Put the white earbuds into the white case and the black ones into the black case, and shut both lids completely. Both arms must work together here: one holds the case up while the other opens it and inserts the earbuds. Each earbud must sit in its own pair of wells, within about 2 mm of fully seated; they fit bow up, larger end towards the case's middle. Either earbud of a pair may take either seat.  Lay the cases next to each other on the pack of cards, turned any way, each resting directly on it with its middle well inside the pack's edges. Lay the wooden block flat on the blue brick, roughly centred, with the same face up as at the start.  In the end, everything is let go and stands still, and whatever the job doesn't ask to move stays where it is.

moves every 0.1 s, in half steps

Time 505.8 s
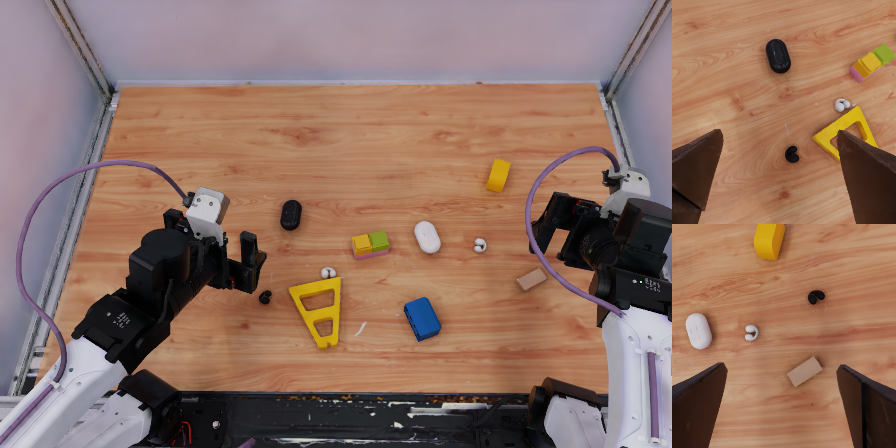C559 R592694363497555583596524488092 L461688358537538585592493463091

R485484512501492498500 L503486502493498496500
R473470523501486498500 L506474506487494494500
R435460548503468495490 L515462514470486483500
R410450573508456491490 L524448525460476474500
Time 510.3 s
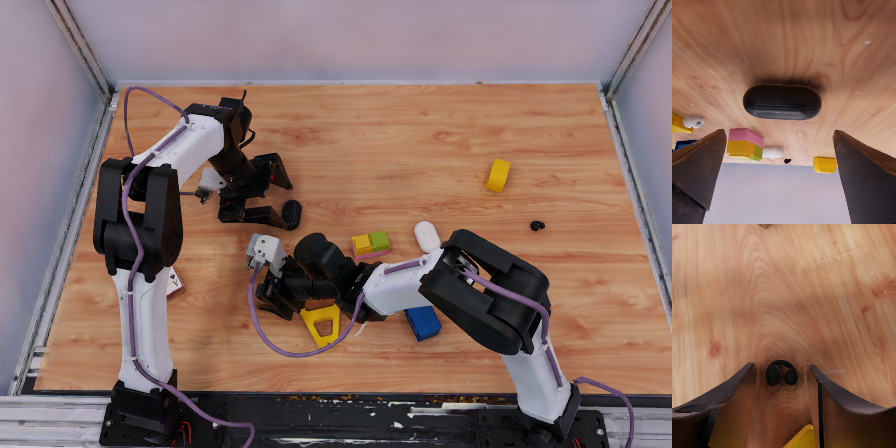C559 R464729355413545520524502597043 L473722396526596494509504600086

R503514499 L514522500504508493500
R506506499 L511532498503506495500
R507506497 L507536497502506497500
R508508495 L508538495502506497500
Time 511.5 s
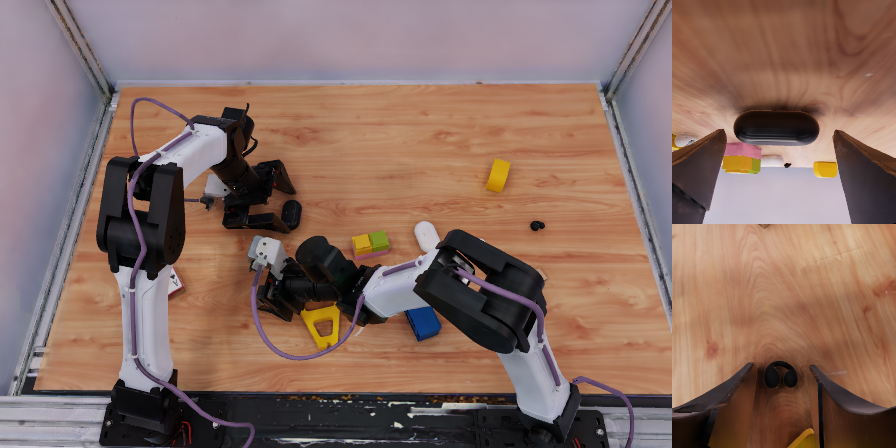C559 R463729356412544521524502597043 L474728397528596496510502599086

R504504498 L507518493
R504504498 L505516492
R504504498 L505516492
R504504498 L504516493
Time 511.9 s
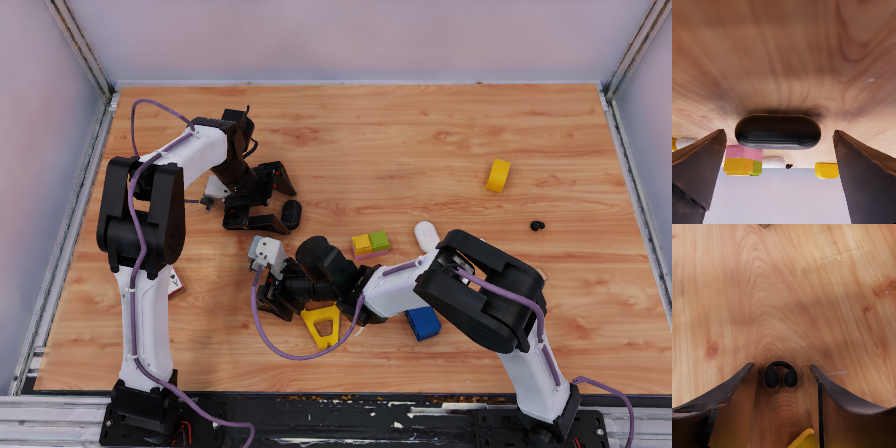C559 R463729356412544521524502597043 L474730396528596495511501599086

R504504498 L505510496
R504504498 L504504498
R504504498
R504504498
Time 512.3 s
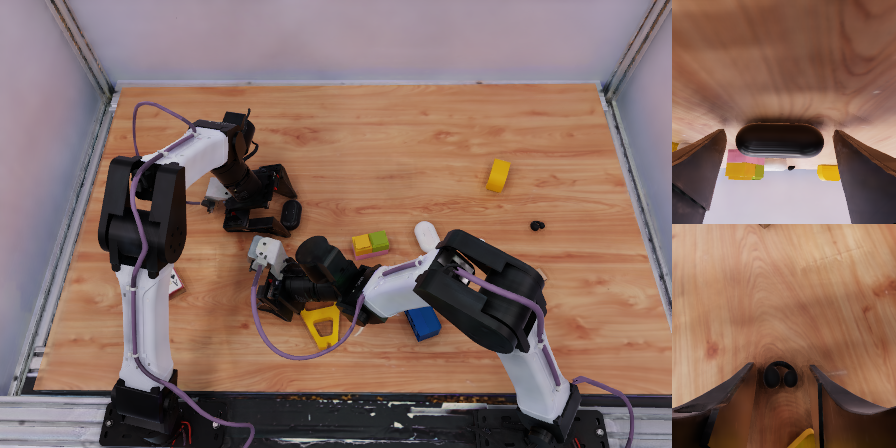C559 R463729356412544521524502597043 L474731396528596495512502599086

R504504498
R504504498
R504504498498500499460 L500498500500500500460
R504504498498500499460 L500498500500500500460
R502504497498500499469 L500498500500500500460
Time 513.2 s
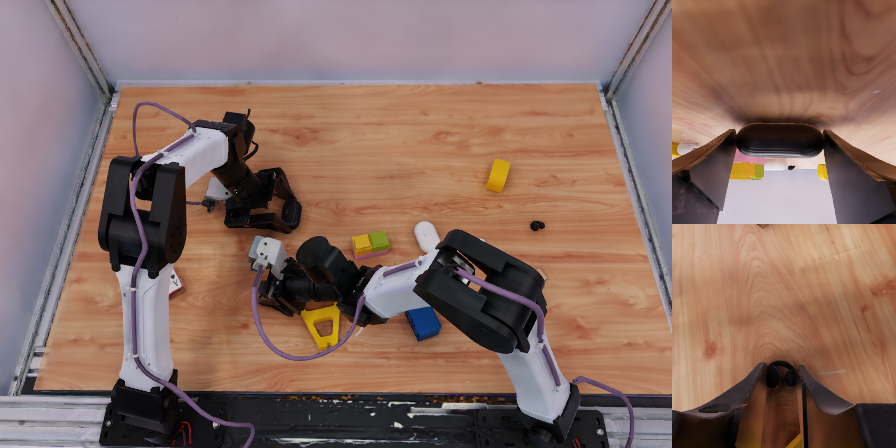C559 R464729356412543521524501597026 L474731396528596495512502599068

R502504497
R502504497
R501504498
R501468498 L502462501
R501432498 L502426501
R503404499 L502398504504502498490
R496378507 L505374510509504497490
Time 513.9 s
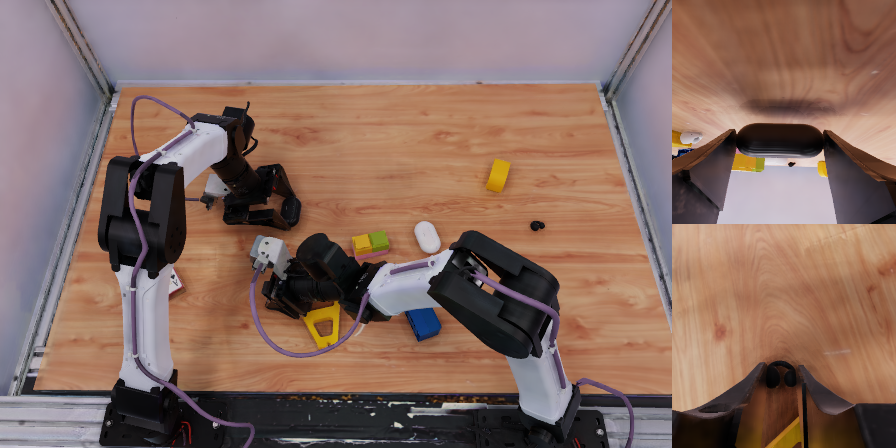C559 R468728353416551519525505597026 L474726396528596494512503599068

R500354526512502503490 L511372519534524484490
R509340542516506501490 L520380525557544475490
R548356562521512485490 L523410534582566470490
R587380578525516469490 L527436544603580467490
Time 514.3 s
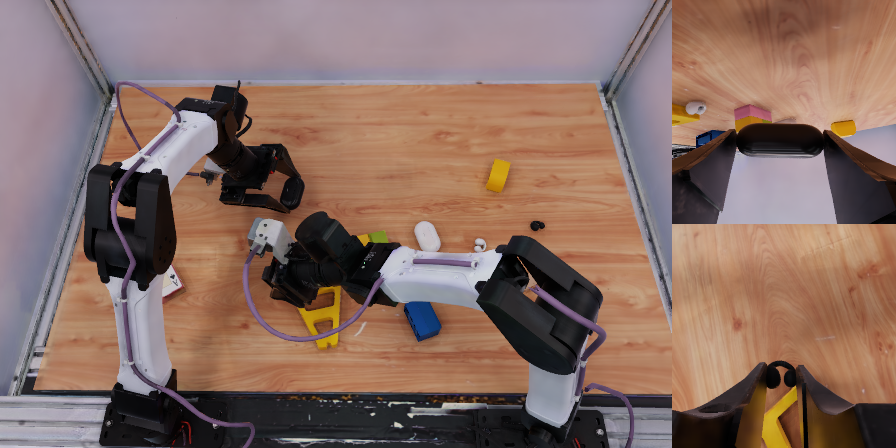C559 R473714354421558520528504596026 L477713398538592508531480593068

R625428586526518453490 L520462549618586472490
R648464584524516441490 L517468559630586477490
R658492569519510434490 L510462561640584484490
R659498560518506433490 L511450564647582486490
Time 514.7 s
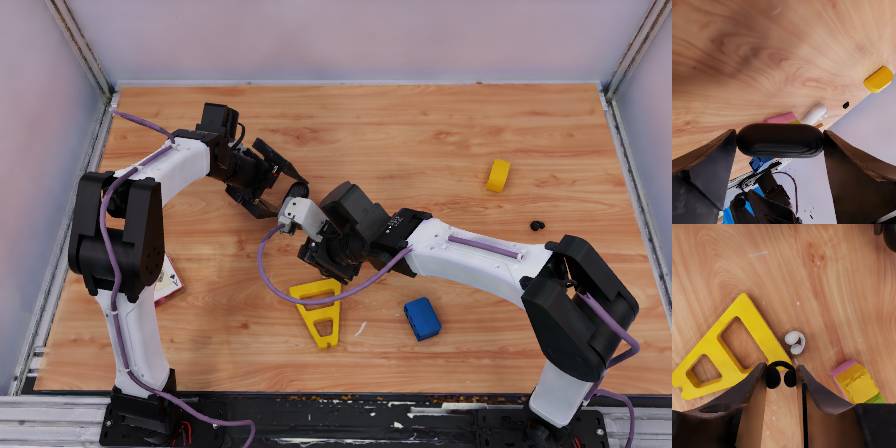C559 R498713362445579528536492593026 L479716399555578529556440556068

R656494554515500433490 L508444558653578492490
R655488551514496435490 L505442551655574496490
R655484544511492436490 L500440543656568502490
R657484538507488435490 L498436537659564506490
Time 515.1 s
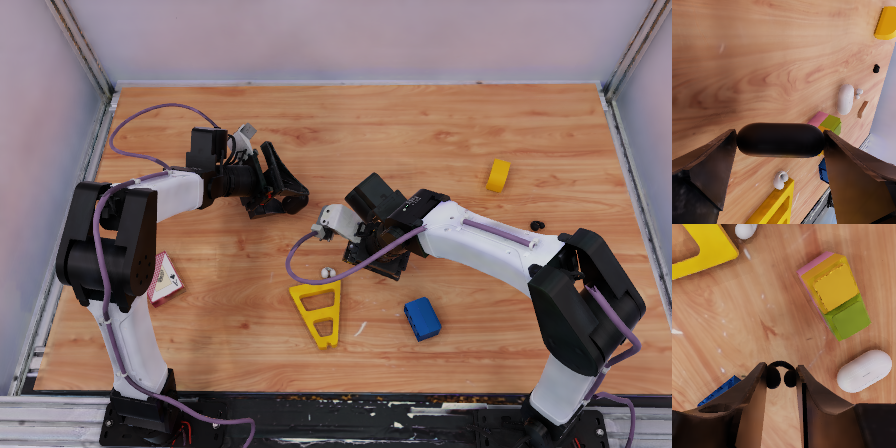C559 R524718364477594524532484593026 L479718398570555546564423495068

R658486529500484433490 L496432528659558508490
R659488523494480432490 L493428522660554511490
R660492514485476431490 L493428514658548514490
R663498503477474430490 L492428509654542517490
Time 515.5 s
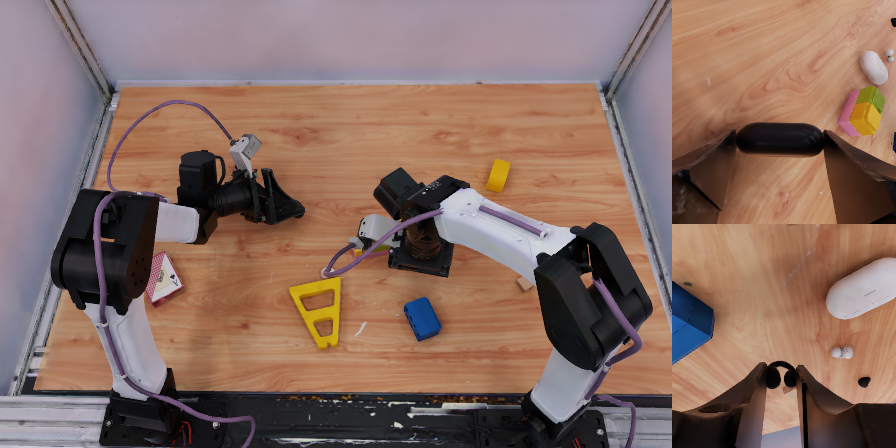C559 R549718363508598516522483596026 L478719395581530551558446439068

R653508497469472434490 L491440506639534514490
R640516491464470438490 L492454505623528513490
R611522491466472449490 L493478510593518508490
R582526499473474461490 L493500510568512506490
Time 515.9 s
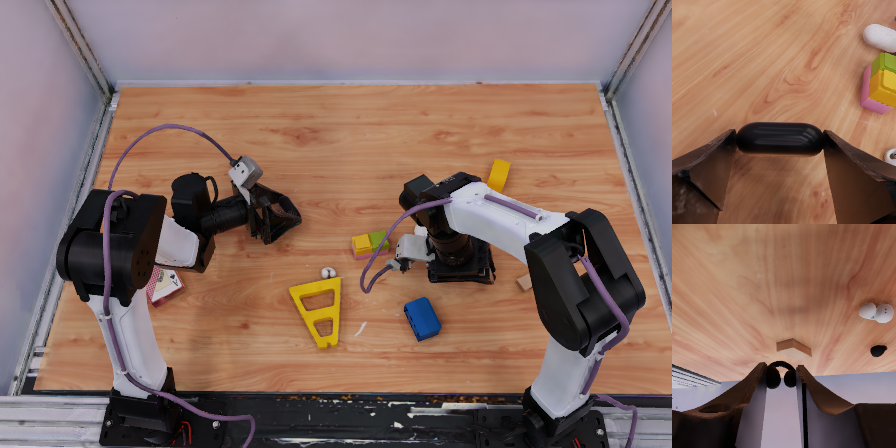C559 R568720359533594500511496599026 L478719393587512548550483415068

R547528509486480477490 L494504513547506502490
R524532518494484487490 L493502514536502500490
R511532524502488494490 L493500514527500499490
R501534532505490496490 L491502513523498498490
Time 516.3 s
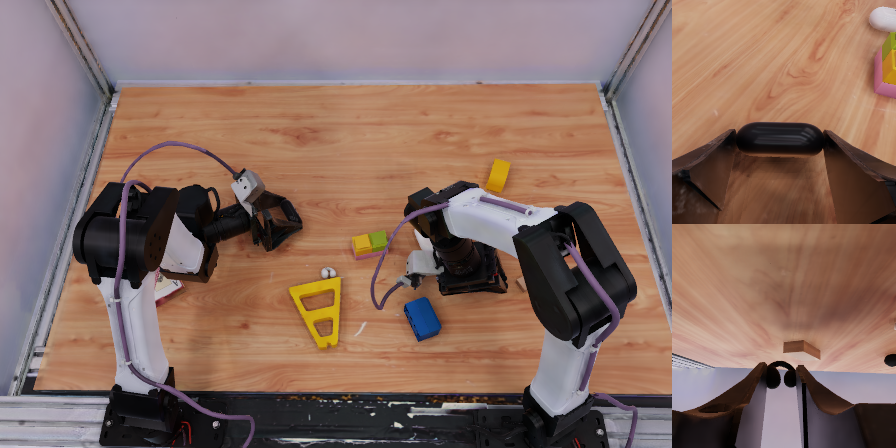C559 R573725357540591495506503600026 L478724393588507547547492412068

R500532533507492497490 L491504513520498499490
R497532534507492500490 L492504512517498499490
R498524532507494500490 L491500511513498499490
R498516532507494500490 L491500511509496501490
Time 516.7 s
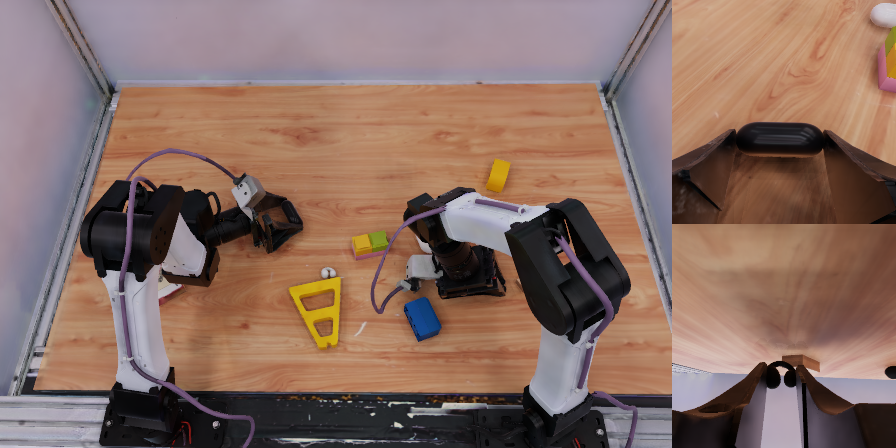C559 R573728357541591495506503600026 L478724394589504546546497411068

R498510532507494500490 L491500511506496499490
R498508529507494500490 L491500511504496501490
R499506528506494499490 L491500511504496501490
R499506528506494499490 L491500511504496501490
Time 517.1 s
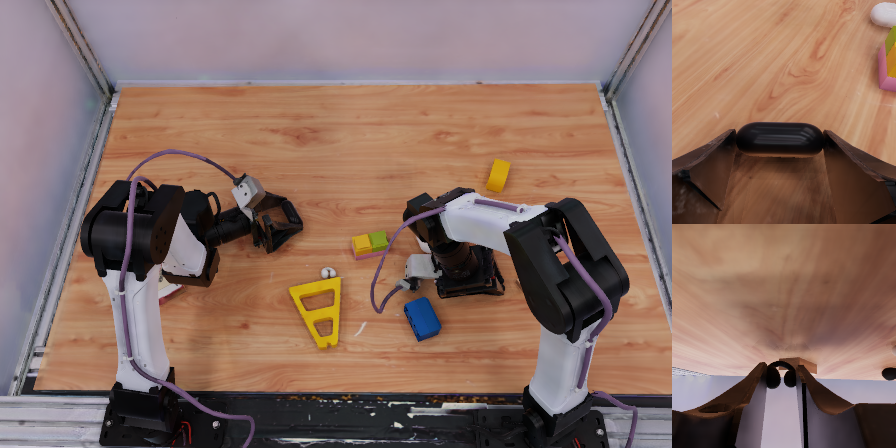C559 R573729358541591496505502600026 L478724394589504546546498411068

R500504526506494499490 L491500511
R497500522504496501490 L492500509
R495496518 L495500508
R496496514 L496500507
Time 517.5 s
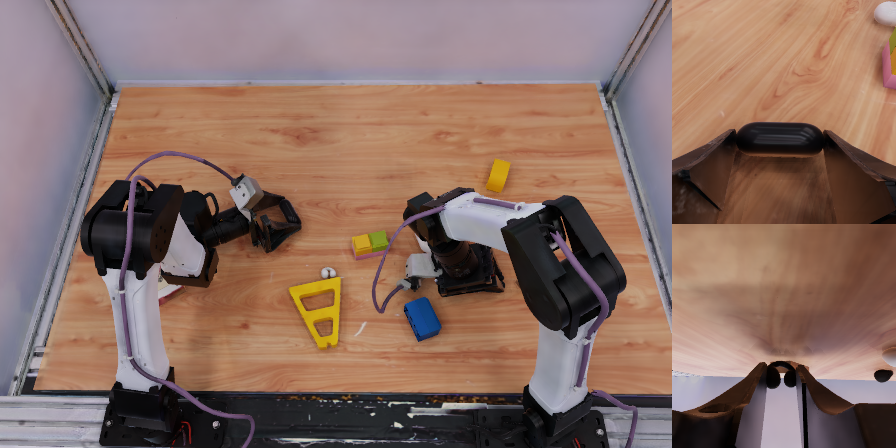C559 R573729360541591498503501600026 L477724394588503547547499412068

R496496509 L498500506
R498498503 L499500504
hold
hold
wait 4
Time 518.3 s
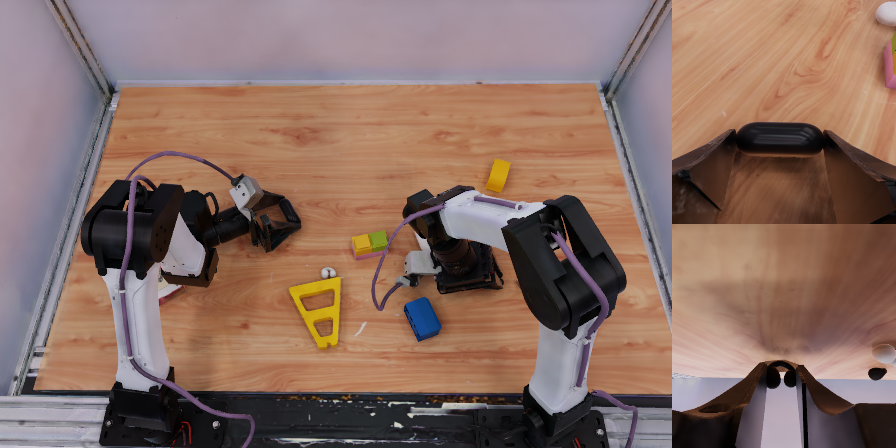C559 R573729361541591499503500600026 L477724395588503547547500412068

R498498499500500500518 L500498500498500499524
R498498499500500500518 L500498500498500499524
R498498499500500500517 L500498500498500499523
hold
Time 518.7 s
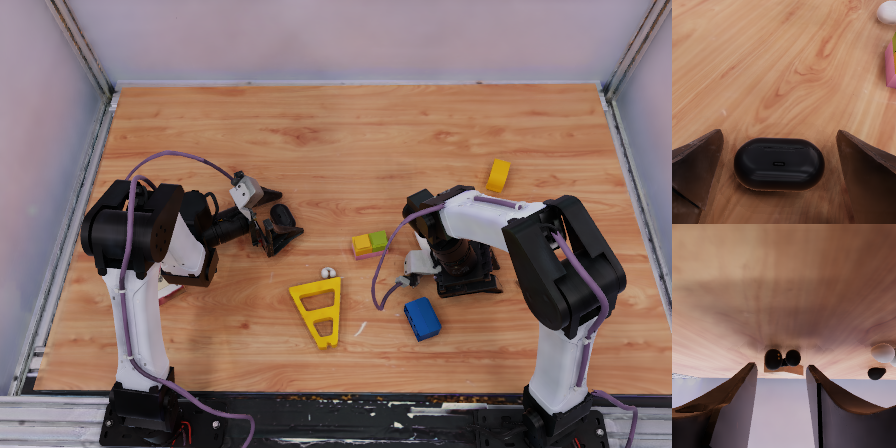C559 R573729361541591499503500600042 L477725395588504547547499412091

R499462497 L502496501
R499426497 L502494501
R505406496504512501500 L502458501
R513398492512524503500 L500422500
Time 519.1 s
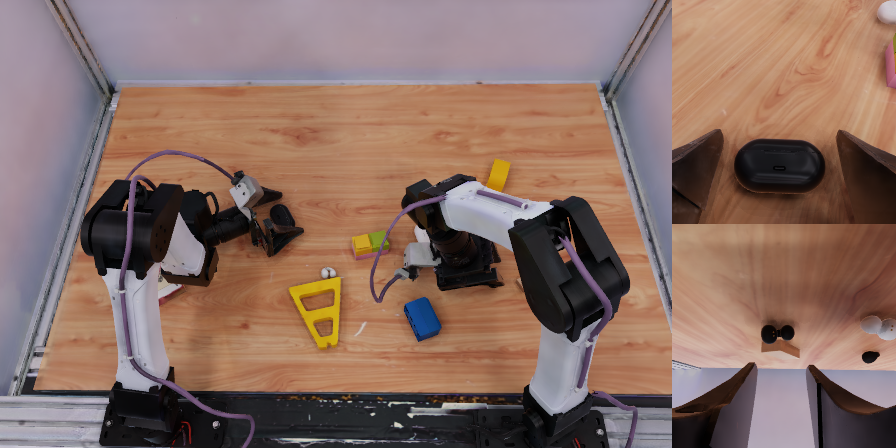C559 R572722362541591499504499600042 L477724395588505547547498412091

R528414480524556506500 L501396503
R541434470533584507500 L501380506504498501500
R545456465543612511500 L505418518494494506500
R539468466551630514500 L508460529481492511500
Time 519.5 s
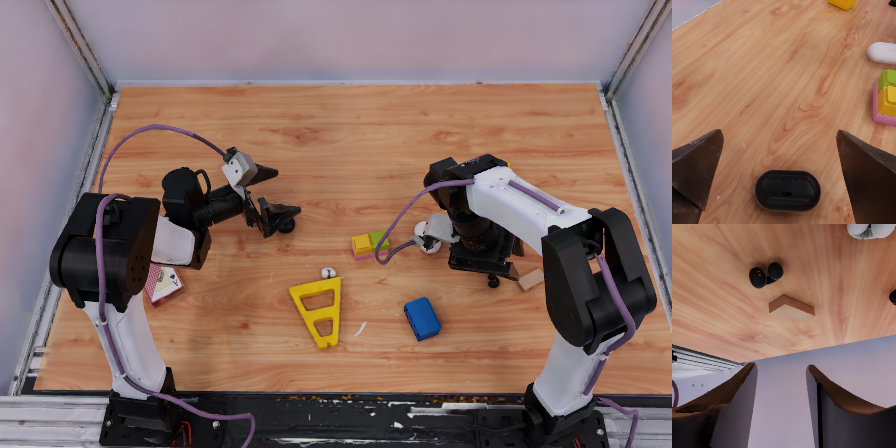C559 R580713359539592498540485591042 L477708397587503549549501413091

R527478473557640515500 L513496542470488521500
R521486478558644517500 L515514546464486529500
R514494485560646518500 L519526536463488538500
R509500494560648518500 L517532525462488544500
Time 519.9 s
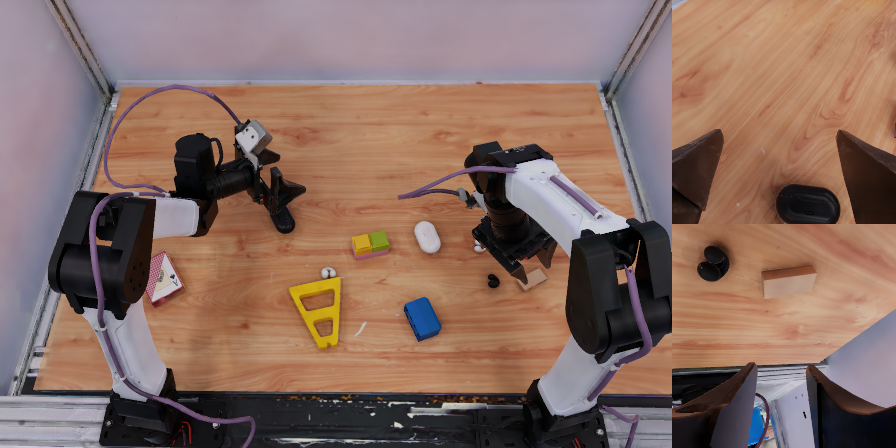C559 R586710354534594498586470541042 L479708407582520553555494417091

R508506503562650519505 L507538507461490553500
R506512509560650518505 L502544494458494556500
R509520515559650519505 L493548474457498563495
R510522525559650519500 L485552457455502569495
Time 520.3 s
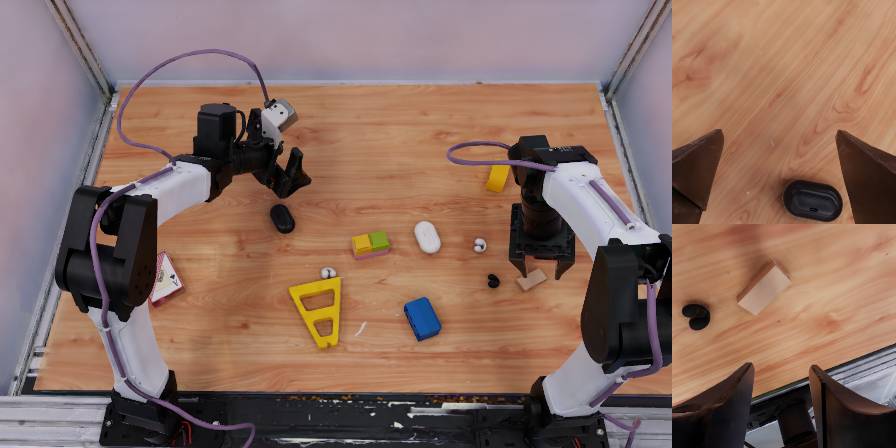C559 R589712352529596500591473467048 L480708411572546552560496420088

R511528534557638518500 L474560433452508574495
R513532539554628516500 L466560416449514579500
R508542539543600514500 L457552405450520577500
R503550535537576512500 L451544399452524574500
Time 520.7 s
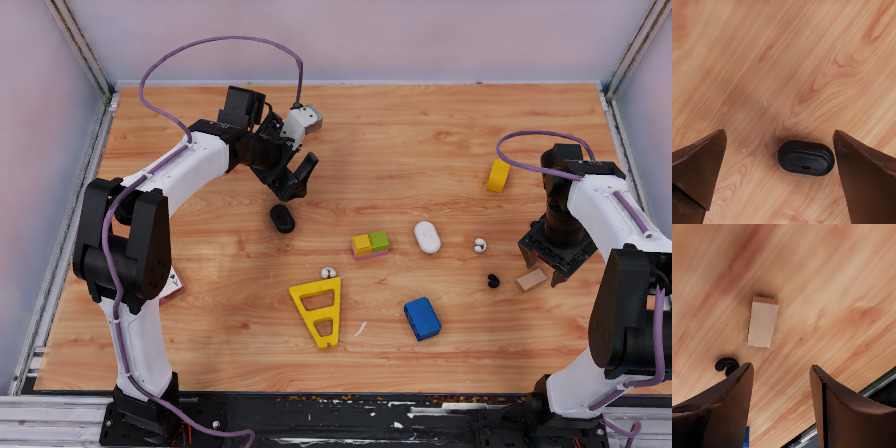C559 R591717353526597503558487419048 L478712405553576537557500418085

R498538529528548509500 L452548405459524564500
R495524523522528507500 L456554414465522554500
R496508521517516504500 L468544436474516536500
R497506515512508503500 L480528458483512522500
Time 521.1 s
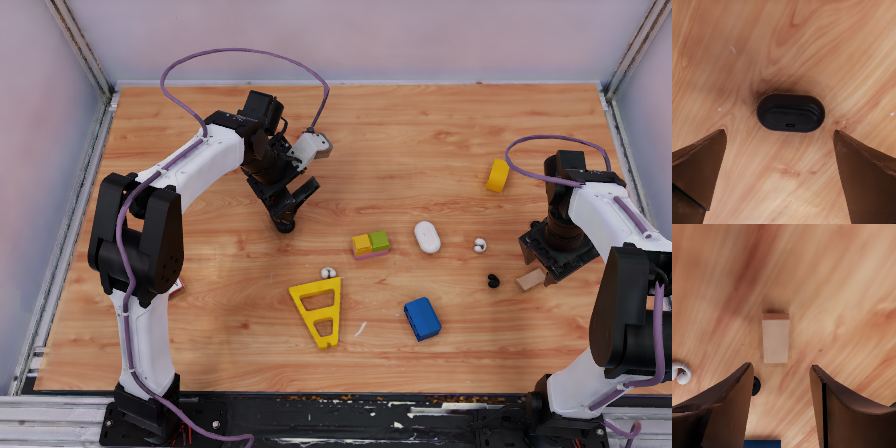C559 R590721356525597506546494411048 L472718395536591521551499414085

R497504508509506504500 L491510477492508512500
R497506505508504503500 L499502487496508507500
R496504502505504503500 L504500491498508503500
R498498503506502502500 L505500492499508502500
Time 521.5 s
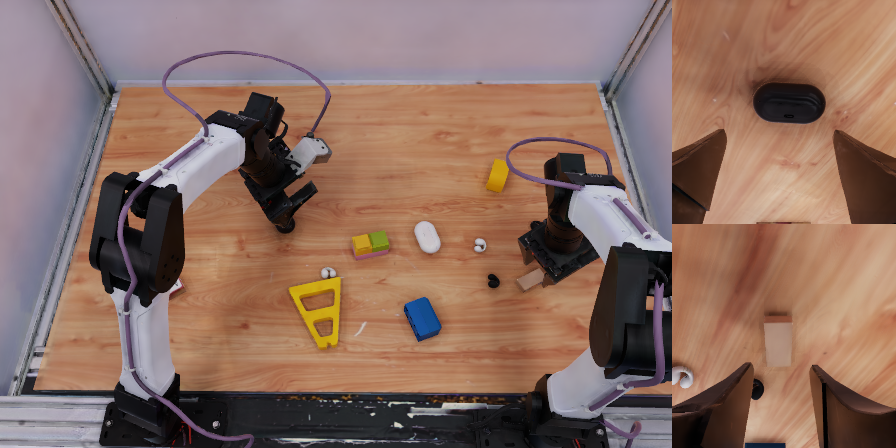C559 R590722356524597507544496410048 L471719394533593519550500413085

R499494504 L507502490497506501500
R501494503 L507502493
L503502495
hold
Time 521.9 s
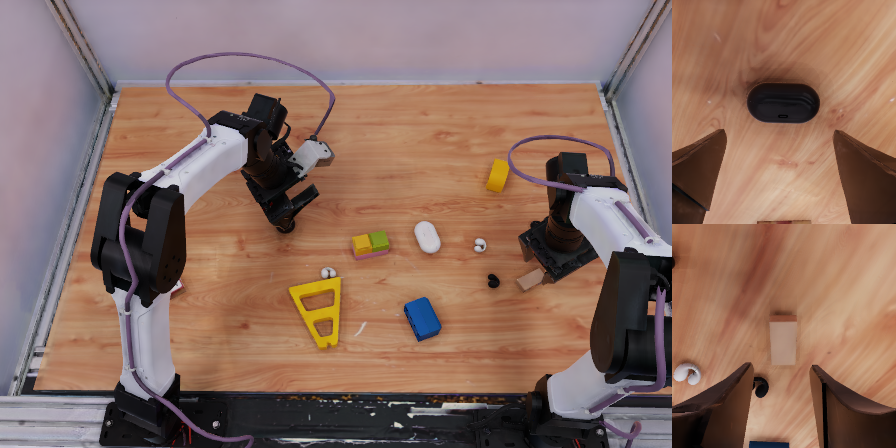C559 R590721357524597510544499410048 L472719392533593517548499412085

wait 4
R501516496 L506514499501504498500
R502530497497502501500 L510528499501508498500
R502530497 L508530498501508498500
R503532502 L508538498501506498500
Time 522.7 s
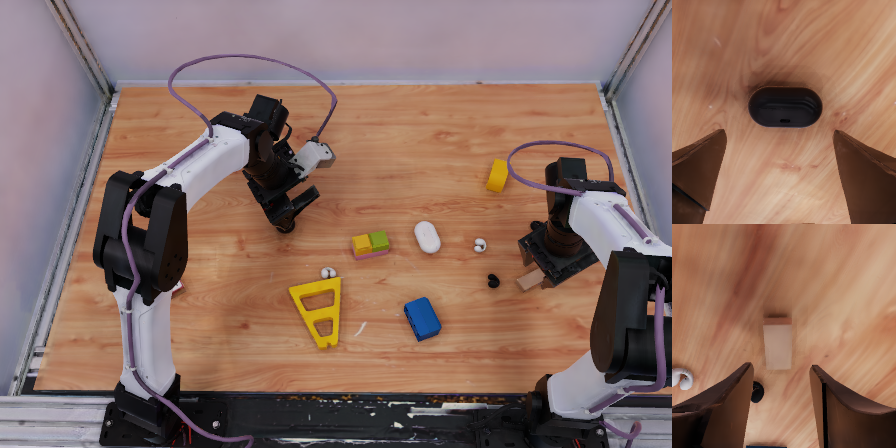C559 R590724356524597509543498410048 L472721393533593517546500411085

R501532506 L506540494
R501536503 L506542494
R501530503 L506534494
R501526503 L506532494
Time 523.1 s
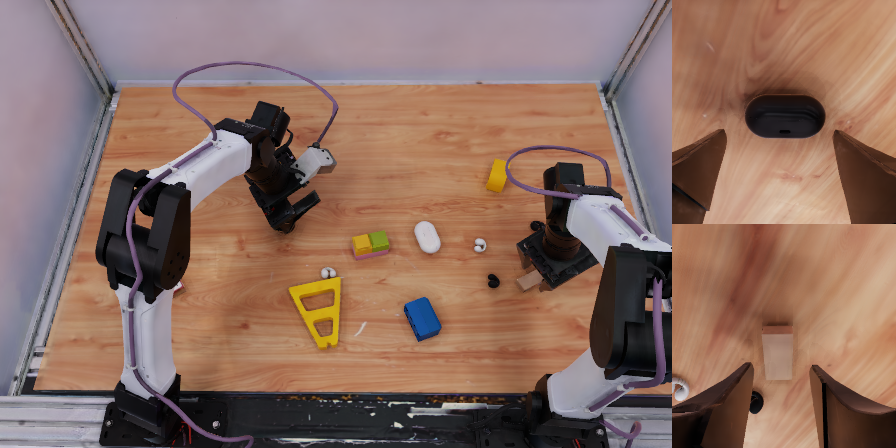C559 R590727356524597510543498410048 L472724393533593516545500411085

R499526504 L506530494
R501528503 L506532494
R500530500 L505534492
R500528500 L505534492
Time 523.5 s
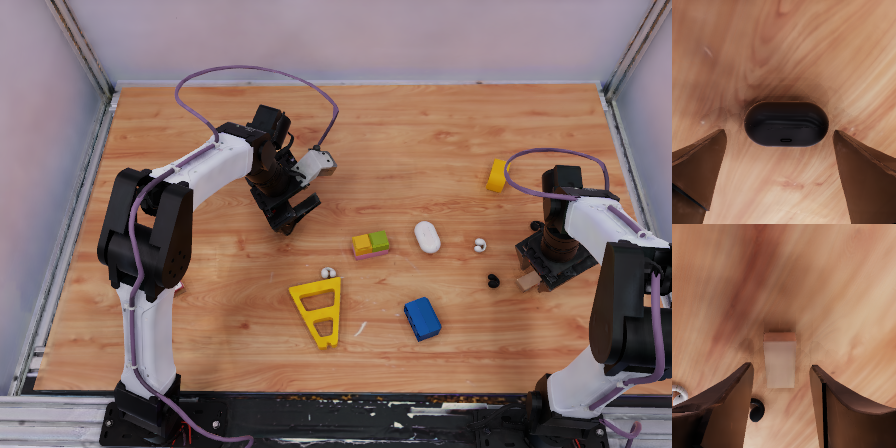C559 R590729356524597510543499410048 L472727393533593517545500411085

R500522500 L505528492
R500518500 L504522493
R500514500 L504516493
R500514500 L504516491
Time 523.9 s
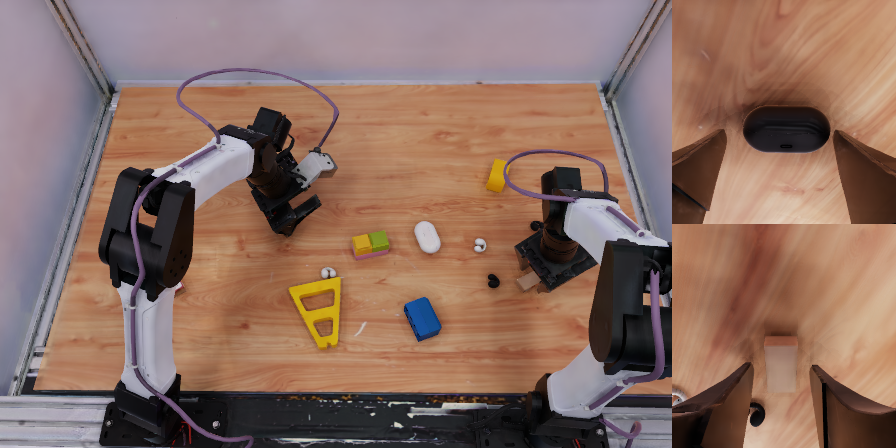C559 R590730356524597511543499410048 L472728393533593517545500411085

R499514497 L504516491
R499514497 L504516491
R499512497 L504512491
R501506498 L503506495
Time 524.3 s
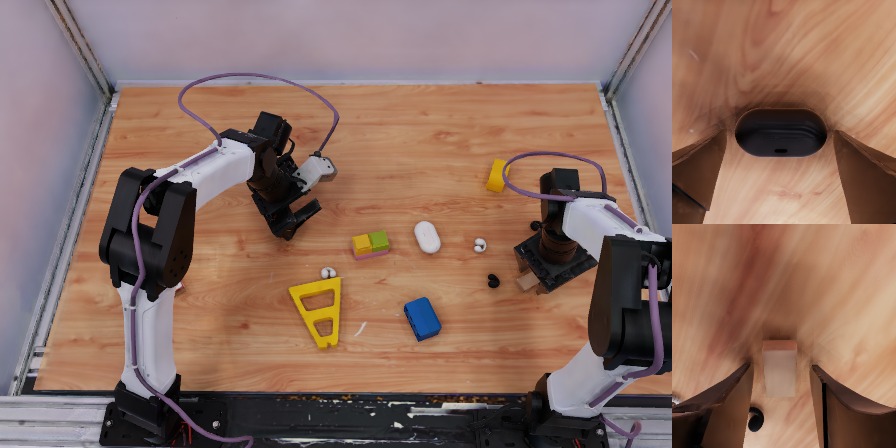C559 R590731356524597509543498410048 L472730392533593516545499411085

hold
hold
hold
hold
